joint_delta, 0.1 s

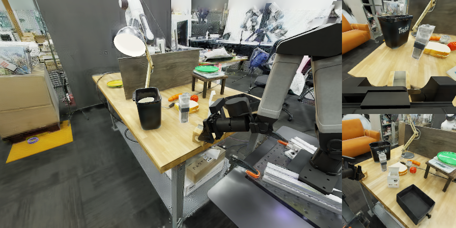R joints 22 113 24 64 4 2, 364 134 38, 86 27 -43, 30 -95 0, 57. Camera 22 557 455, 70 -51 -50, -60 -80 -2

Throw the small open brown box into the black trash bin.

R500500500500500500496
